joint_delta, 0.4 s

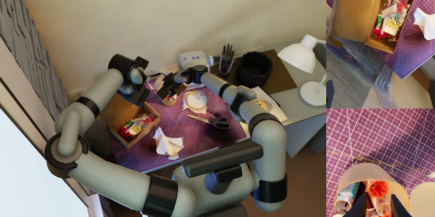R joints -45 10 -44 -46 -35 -19 -56, 570 -42 69, 11 34 -93, 82 50 28, 22. L joints -102 54 -79 -108 103 70 11, 391 153 396, 28 -1 -96, -65 -74 -18, 89. Camera -209 193 1293, 50 -13 -86, -26 -96 0

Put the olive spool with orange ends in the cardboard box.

R508480523527470488504499 L500500497498503496504500
